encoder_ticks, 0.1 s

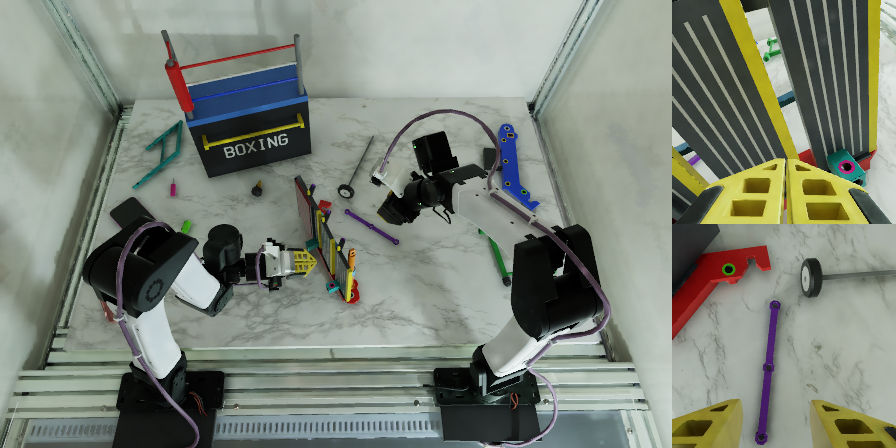R joints 19 93 64 -31 -21 -36, 357 -127 119, 34 48 -81, 86 -51 6, 33. L joints -25 105 18 71 55 30, 231 36 92, 13 -98 -15, -95 -9 -29, 0. Camera -170 -5 946, 50 -1 -87, -1 -100 1
2268,3109,2782,1695,1813,1634,33,1763,3238,2255,2856,2675,2393,0

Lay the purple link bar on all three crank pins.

2312,3184,2897,1483,1950,1699,32,1764,3238,2255,2856,2675,2393,0
